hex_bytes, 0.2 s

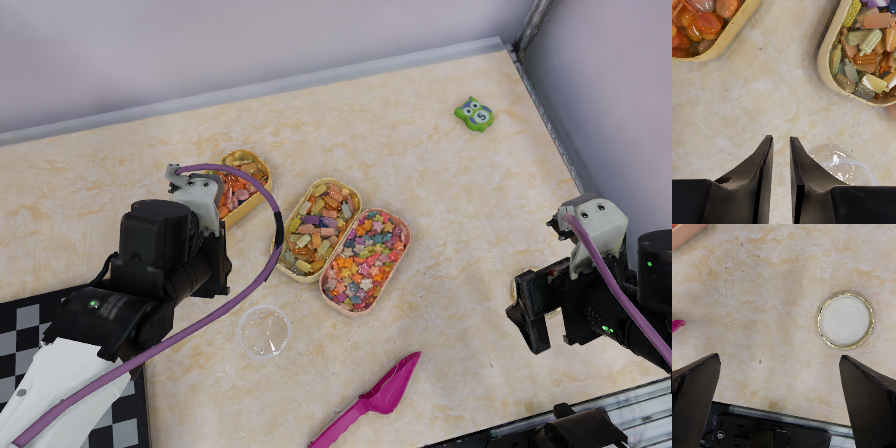R 271 541 120, -26 78 57, 91 0 41, 86. L -164 617 184, 16 78 61, 99 -10 -13, 11. Camera 740, 1 93 37, 100 -1 0

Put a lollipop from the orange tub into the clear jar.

8008008008008008000009C272A91C949770519E02
